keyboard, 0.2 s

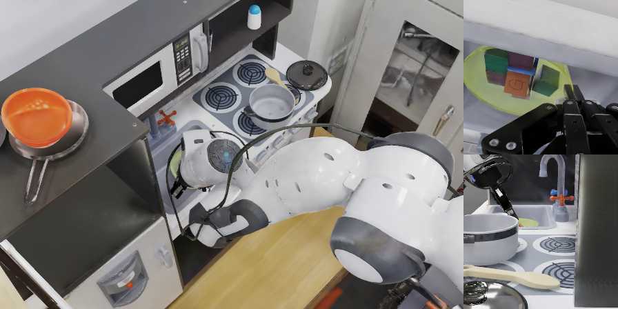R -132 1044 638, -35 87 36, -54 13 -83, 3. Camera 1031, 0 82 57, 100 0 0

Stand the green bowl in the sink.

> d1 f5 s1 x3
